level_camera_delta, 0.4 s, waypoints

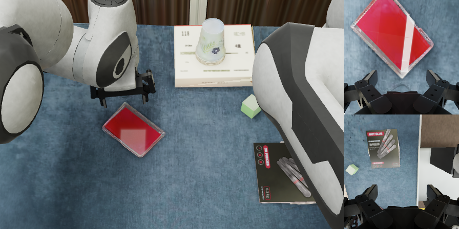R 210 606 361, -2 100 1, -6 0 -100, 85. L -113 879 615, 0 100 0, -99 0 -11, 85. Camera 911, 0 84 55, 100 0 0

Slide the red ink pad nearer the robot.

L497525496500500500500
